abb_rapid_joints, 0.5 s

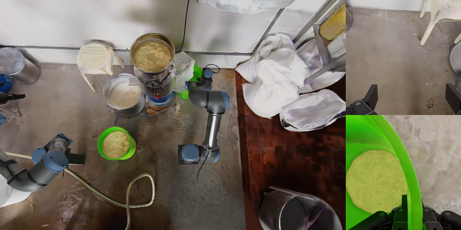R joints -94 -137 -96 -25 91 16, 690 -706 192, 21 0 -98, -36 -93 -8, 12. L joints -44 -54 -111 -84 71 40, 374 595 696, 47 2 -88, 3 -100 0, 88. Camera -100 -391 1772, 28 -1 -96, -3 -100 1
T_ROB_R: MoveAbsJ [-94.4,-136.6,-95.7,-25.5,91.3,16.5], vmax, fine, tool0;
T_ROB_R: g_MoveTo 12.2;
T_ROB_L: MoveAbsJ [-44.3,-53.7,-110.6,-84.1,71.1,39.7], vmax, fine, tool0;
T_ROB_L: g_MoveTo 87.6;

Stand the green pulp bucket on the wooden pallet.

T_ROB_R: MoveAbsJ [-94.8,-136.7,-95.8,-25.2,91.0,16.2], vmax, fine, tool0;
T_ROB_R: g_MoveTo 0.0;
